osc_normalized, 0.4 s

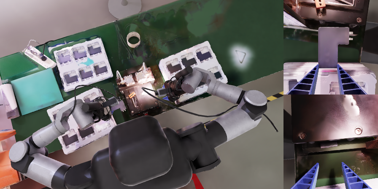R 248 -230 75, 3 48 -88, 100 -7 -1, 45. L 269 82 132, 5 -37 -93, -99 -12 0, 38. Camera 132 -55 1176, 14 -5 -99, -34 -94 0

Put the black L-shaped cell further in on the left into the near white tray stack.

[0.000, 0.000, 0.000, 0.000, 0.000, 0.000, 0.13, 0.031, 0.095, 0.011, 0.002, 0.004, 0.455, 0.50]
